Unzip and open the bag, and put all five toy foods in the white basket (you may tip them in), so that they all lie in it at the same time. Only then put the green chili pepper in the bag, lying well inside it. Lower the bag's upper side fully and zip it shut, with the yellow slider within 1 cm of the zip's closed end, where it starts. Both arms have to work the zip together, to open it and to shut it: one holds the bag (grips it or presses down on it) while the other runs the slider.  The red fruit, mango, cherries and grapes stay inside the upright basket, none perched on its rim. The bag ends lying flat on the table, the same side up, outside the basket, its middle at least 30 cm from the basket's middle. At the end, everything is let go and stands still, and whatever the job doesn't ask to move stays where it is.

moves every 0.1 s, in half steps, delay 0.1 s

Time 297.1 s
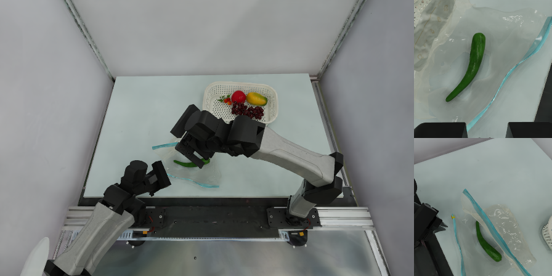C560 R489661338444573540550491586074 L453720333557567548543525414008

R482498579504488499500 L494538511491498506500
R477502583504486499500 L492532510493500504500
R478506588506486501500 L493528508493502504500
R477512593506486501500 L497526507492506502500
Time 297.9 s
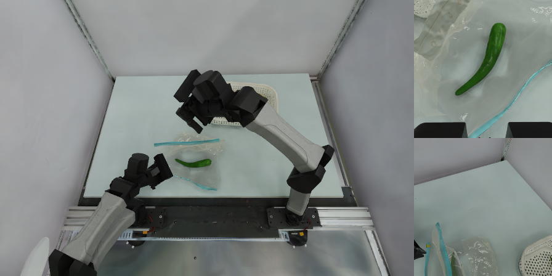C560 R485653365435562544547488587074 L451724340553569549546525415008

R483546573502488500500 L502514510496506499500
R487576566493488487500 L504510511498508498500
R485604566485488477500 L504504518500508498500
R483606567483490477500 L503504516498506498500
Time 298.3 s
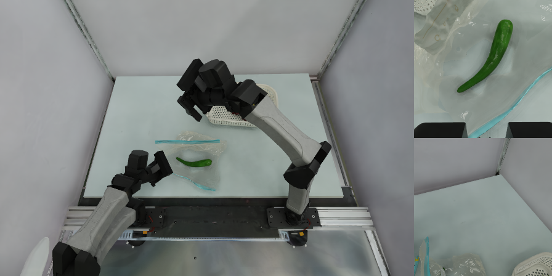C560 R482654377431558544545486588074 L450726343552570548546524415008

R489608564483492479500 L506500517500506498500
R493602553486492482500 L506492521501506496500
R494598550488492484500 L505490525503506495500
R495606552487494484500 L502484510503506495500
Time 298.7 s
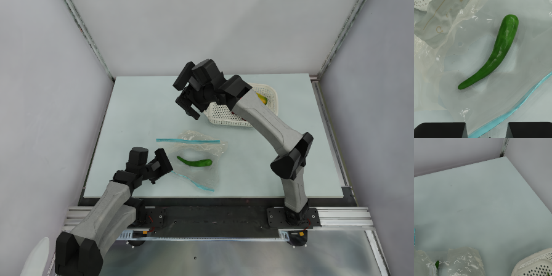C560 R481667384436566539542488590074 L450727346552572546546522414008

R495616554486494482500 L499478496504506497500
R495622554486494482500 L497474486504506497500
R498594541489494486500 L500476492504504497500
R502566528492494489500 L496476491503498493500
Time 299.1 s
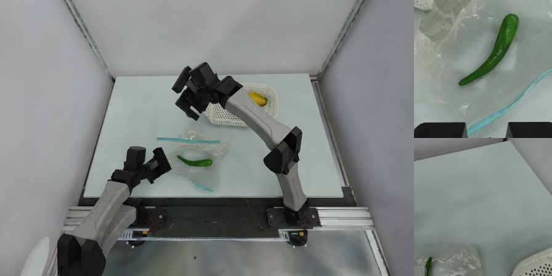C560 R480678390439571536541490591074 L448725345552572546545522414008

R504542518494496493500 L487474486500492490500
R503532516495496495500 L477472487499480484507
R505534513495496495500 L476468493498472480507
R505534513493496495500 L474468495497468476512
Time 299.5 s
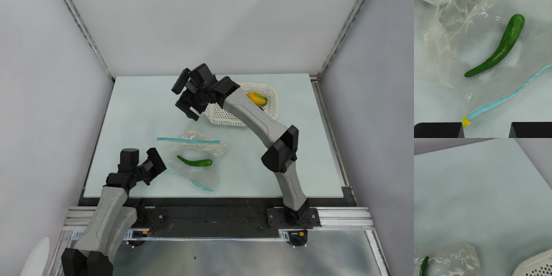C560 R480680391440572535540489591074 L444723343550570550554520418014

R504538511492498493500 L476470495494464473507
R504530507495500495500 L478472494494466473512
R500516502 L485474495497470474507
L491478494497476476505
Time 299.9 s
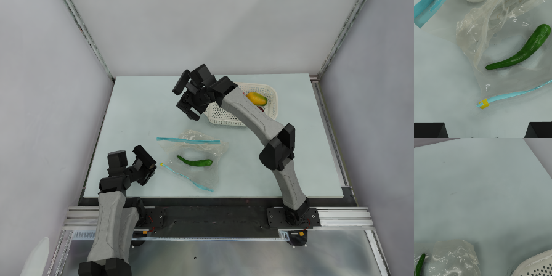C560 R480685393441574532539491592074 L437719342544566561574511434031

L499482496498486482500
L502484498499490484507
L500484498499488486507
L495484497497486484505
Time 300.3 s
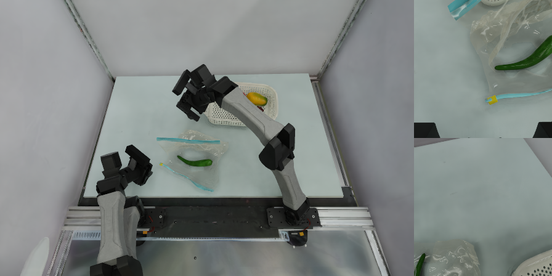C560 R480685393441574532539491592074 L435717342542564564581506441039

L495482497497484484500
R504498497 L495482497499486484500
R502496498 L502486498499492488500
R502492498 L506490499500498490500
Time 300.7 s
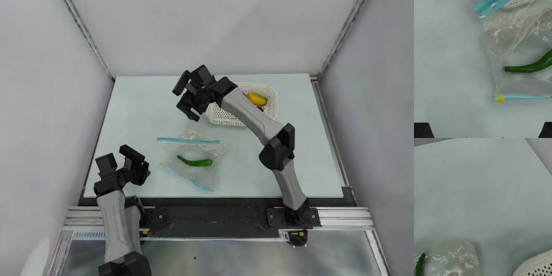C560 R480686393441574532539491592074 L432716341539563567585502448039

R502492498 L508490500500500492500
R502492498 L508492500501500494500
R502492498 L508494498
R500490500 L508494498
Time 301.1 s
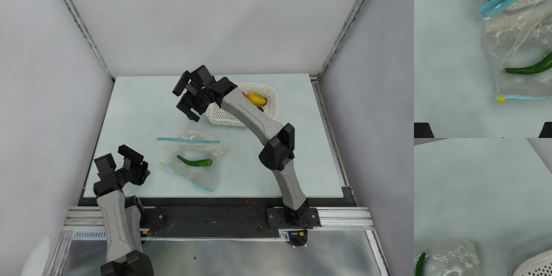C560 R480686393442575532539492592074 L432715342540562567586500449039

R500490500 L506494499
R500488500 L504494501
R500488500 L502496500
R500488500
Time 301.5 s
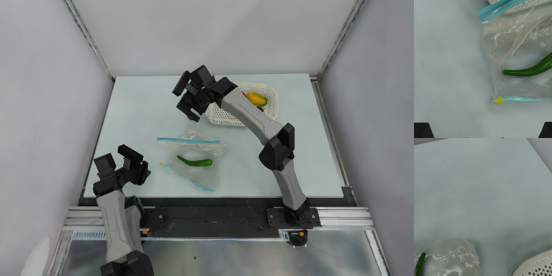C560 R480686393442575532539492592074 L433715341541562567586499449039

R500490500
R500490500
R500494500
R500496500
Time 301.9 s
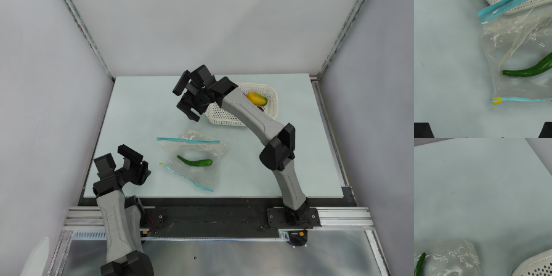C560 R480685393441574532539491592074 L433715341541562567586498449039

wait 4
R497520478492496493500
R496540454487494484500
R497538458487494484500
R486540442487494484500
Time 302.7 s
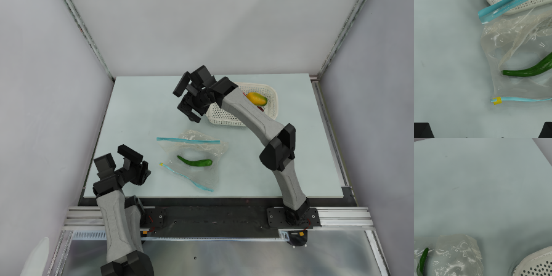C560 R481687389444578528537493593074 L433714341541562567586498449039

R483546430486496482500
R484542426487498484500
R489540427489500486500
R494532432492502489500
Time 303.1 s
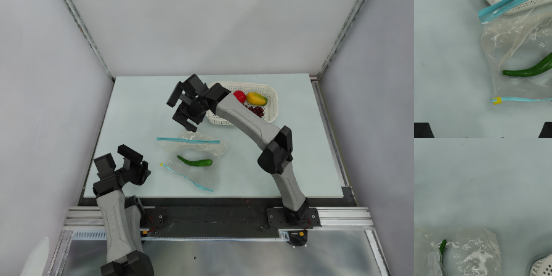C560 R478690380447582523534496594074 L433714341541562567586498449039

R497526437494504489500
R494528442494504489500
R492538442493502487500
R498538460494502489500
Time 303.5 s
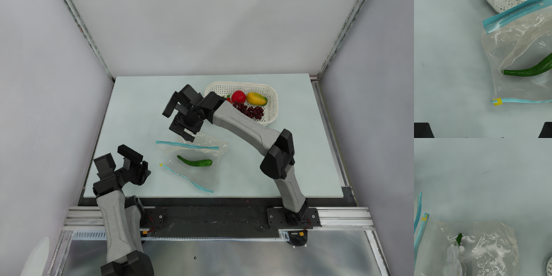C560 R476693369450584521533497594074 L433714341541562567586498449039

R499544467496502489500
R501544473496502491500
R500544471496502489500
R501534475496500491500
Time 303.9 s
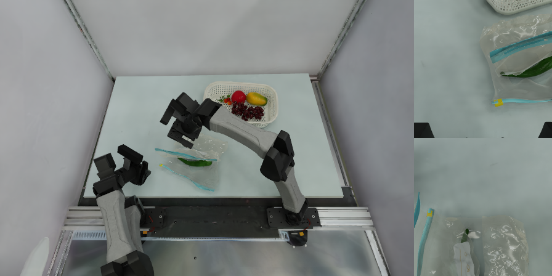C560 R476697366453586520534497594074 L433714341541562567586498449039

R502534481496500493500
R503536487496500493500
R505538487496500491500
R503536485498500490500
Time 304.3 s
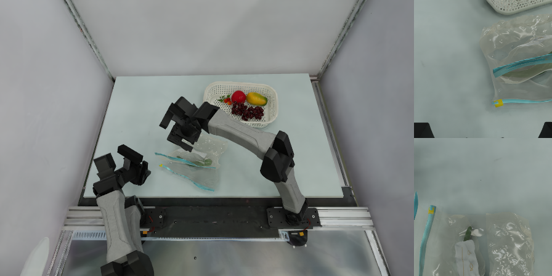C560 R476699364455587519534497594074 L433714341541562567586498449039

R503540485498500490500
R503542485496498491500
R505538487496500491500
R504532489496500493500
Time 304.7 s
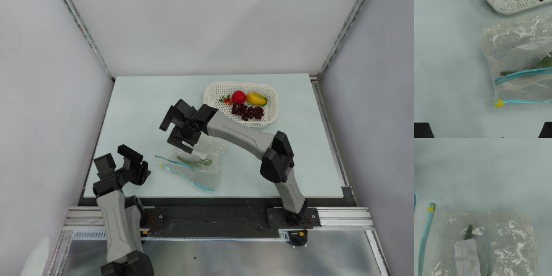C560 R476701363456588519533496594074 L433714341541562567586498449039

R502530489496500493500
R502528489497500495500
R502526489497500495500
R504526489496498493500
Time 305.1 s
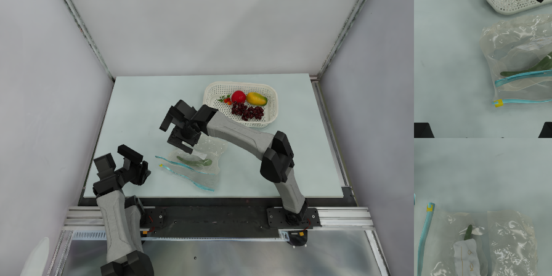C560 R476702363456588519534496594074 L433714341541562567586498449039

R504520491497498495500
R503516493
R503516495
R500510498
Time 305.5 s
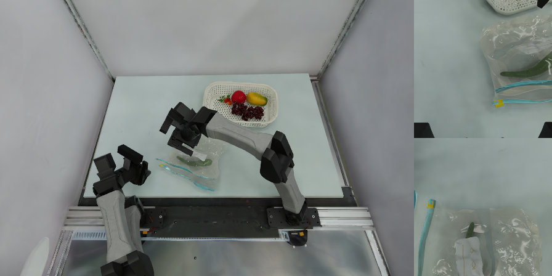C560 R476704362458589518533497594074 L433714341541562567586498449039

R500508500
R500508500
R500506500
R500506500
R500506500
R500506500
R500506500
R500506500
R500506500
R500506500
R499510496505508497500
R496514491513516493500
R496514489519524492500
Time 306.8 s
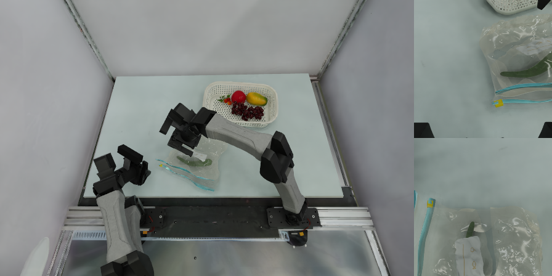C560 R476706361460589520534494594074 L433714341541562567586499449039

R494508491523528495500
R497504496524532497500 L509506502504498497500
R502500500526534497500 L517512503505494497500
R501498504522528499500 L525520503507490492494
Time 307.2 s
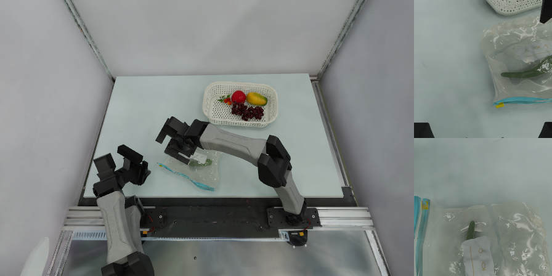C560 R475710358467589533544483588074 L433712343540558571586504449039

R501502506516522501500 L532540495499488488494
R504510507511516502500 L529546494497484484500
R504520507507512503500 L525546495497482484500
R504516507504508501500 L524544497497480484494
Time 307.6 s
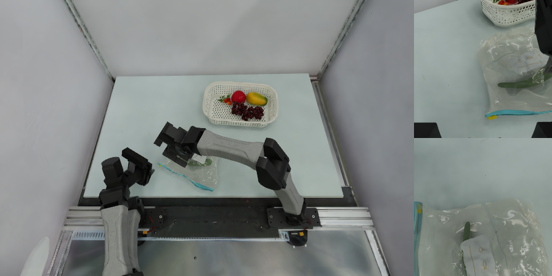C560 R474711357470586541550477584074 L439714343540552576587505450032

R505514505502506502500 L522544497495480487494
R505512505 L512540499494482489500
R507518505 L500534500490482492500
R509524502 L494530501491486494500
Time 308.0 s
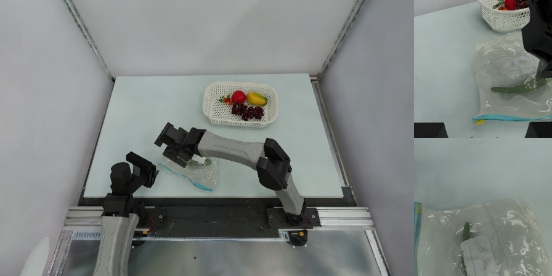C560 R474711357469585542550477583074 L442717343539549578589503454026

R511528502 L498526500493492495500
R513532501 L502526500493496495500
R513526501 L502526500493498495500
R512522499 L504522497493498497500
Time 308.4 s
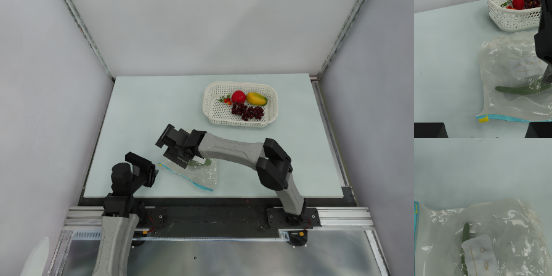C560 R474713358469585543551477583074 L441718343537549579591500458026

R514528499 L504512497
R514528499 L502506500
R514528499499502494500
R514528499496502493500
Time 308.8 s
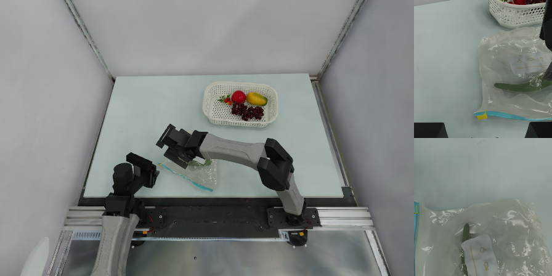C560 R474713358467584543552477583074 L442720343536551578591499459026

R514528499496502493500
R514528499496502493500
R514528499496502493500
R514528499497502495500
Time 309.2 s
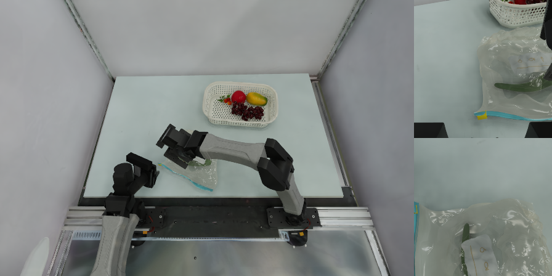C560 R474713358467584544552477583074 L442720343537551578591499458026

R514528499497502495500
R514528499496502493500
R514528499496502493500
R514528499496502493500
R514528499496502493500
R514528499496502493500
R514528499496502493500
R514528499496502493500 L501504506
R514528499496502493500 L502508510
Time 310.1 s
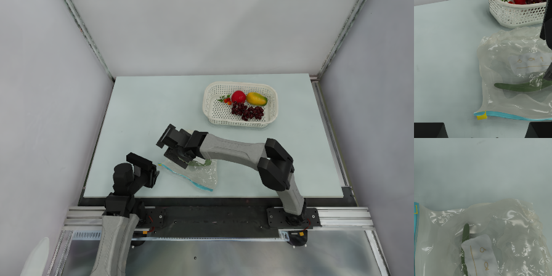C560 R474713358467584544552477582074 L442720343537550578591499458026

R514528499496502493500 L502512512
R514528499496502493500 L502512512
R514528499496502493500 L502512512
R514528499496502493500 L500512510
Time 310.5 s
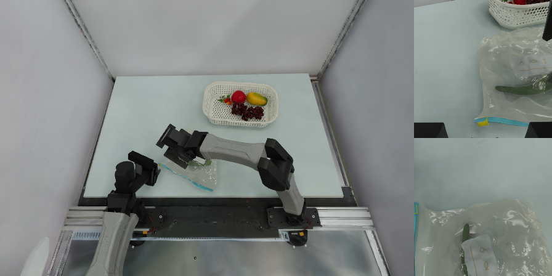C560 R474713358467584544552477582074 L443721346537550578591499457026

R514528499496502493500 L499510506
R514528499496502493500 L500506502
R514528499496502493500
R514528499496502493500
